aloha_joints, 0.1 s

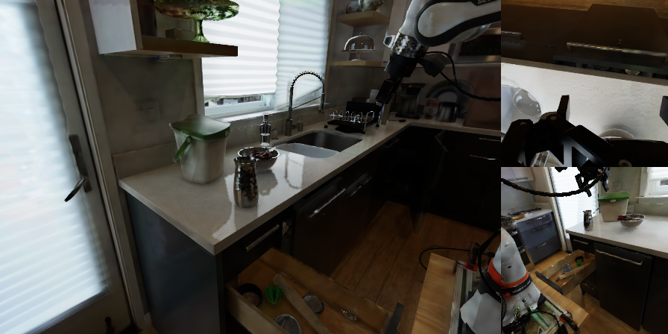R joints -10 -38 -15 -134 -14 118 -22, 392 -226 323, 29 -20 -94, -1 98 -21, 88. Camera 170 666 428, 62 -70 -36, -75 -66 1
[-0.170, -0.656, -0.264, -2.345, -0.252, 2.067, -0.377, 1.00]

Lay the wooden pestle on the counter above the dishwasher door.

[-0.170, -0.666, -0.248, -2.377, -0.249, 2.082, -0.349, 1.00]
